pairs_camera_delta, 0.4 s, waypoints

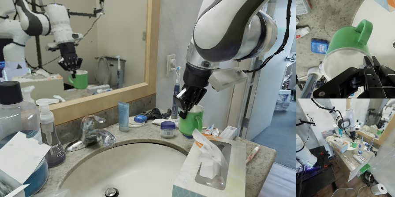R 112 48 612, -18 84 51, -75 23 -63, 7. Camera 386, 4 -94 -33

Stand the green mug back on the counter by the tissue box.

position x=+29 y=+34 z=+12 rotation rx=+1.3 ry=-1.8 rz=+1.5 grip=-6
